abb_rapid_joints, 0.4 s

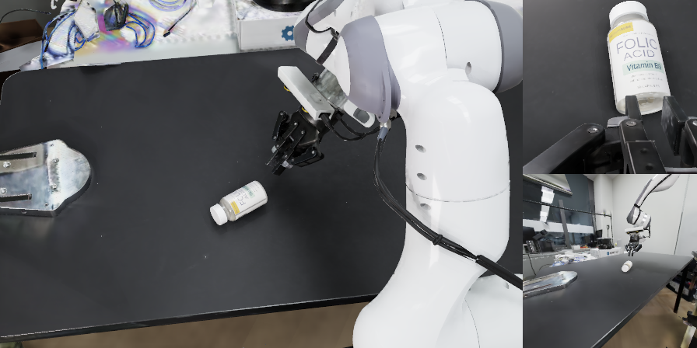R joints -1 30 -5 -115 48 114 36, 520 95 93, -22 66 -72, 96 27 -4, 20. Camera -333 320 1156, 61 -14 -78, -22 -97 0
MoveAbsJ [-0.6,29.7,-5.3,-115.1,47.7,113.7,36.1], vmax, fine, tool0;
g_MoveTo 20.1;

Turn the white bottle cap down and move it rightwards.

MoveAbsJ [10.5,21.7,-5.2,-124.3,40.7,130.3,44.8], vmax, fine, tool0;
g_MoveTo 79.7;
